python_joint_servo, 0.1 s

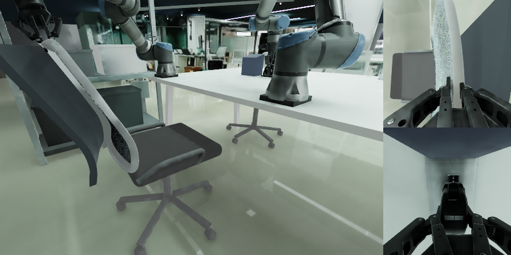R joints -40 -122 -91 -60 88 -41, 520 -77 56, 0 -5 -100, 100 1 0, 45. L joints -231 -145 -32 -83 112 -46, -705 -46 208, 11 -37 -92, -99 4 -14, 16. Camera -717 -849 192, 54 75 -39, 81 -59 -2
right.servo_j([-0.690, -2.128, -1.586, -1.039, 1.536, -0.709])
right.gripper.move(0.045)
left.servo_j([-4.026, -2.531, -0.564, -1.457, 1.950, -0.808])
left.gripper.move(0.016)

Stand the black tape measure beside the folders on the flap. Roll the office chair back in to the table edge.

right.gripper.move(0.012)
left.gripper.move(0.000)
